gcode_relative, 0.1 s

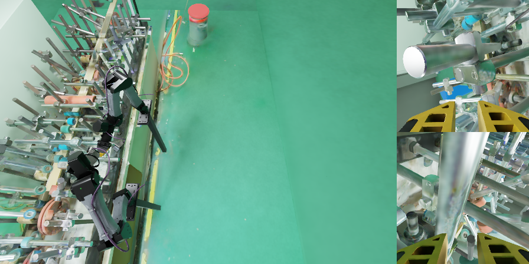R 189 49 962, 26 87 -42, -22 48 85, 20. L 167 178 1199, 77 -35 -54, -49 22 -84, 15. Camera -406 389 2034, 1 -42 -91, -100 -2 0

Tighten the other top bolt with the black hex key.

T1 G91 G1 X0.0 Y0.0 Z0.0 A0.0 B0.0 C0.0 S19.6
T2 G91 G1 X0.0 Y0.0 Z0.0 A0.0 B0.0 C0.0 S14.0
